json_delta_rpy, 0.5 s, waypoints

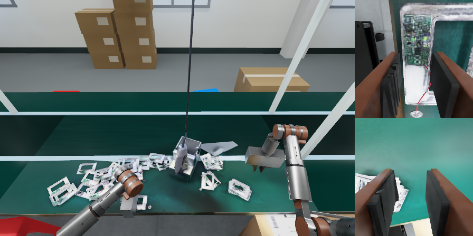R 618 -398 128, 7 -8 -99, -18 -98 6, 23. L 475 197 35, 0 1 -100, 100 0 0, 24. Base. Camera 153 1 865, 75 0 -66, 0 -100 0

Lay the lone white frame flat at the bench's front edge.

{"right": {"position": {"x": 0.2, "y": 0.0, "z": 0.2}, "rotation": {"roll": -0.1, "pitch": -0.1, "yaw": 0.1}}, "left": {"position": {"x": 1.0, "y": 0.9, "z": -11.8}, "rotation": {"roll": 0.1, "pitch": 0.1, "yaw": -0.1}, "grip": 0.28}, "base": {"forward": -0.3, "left": 0.4, "turn_left": 0.0}}
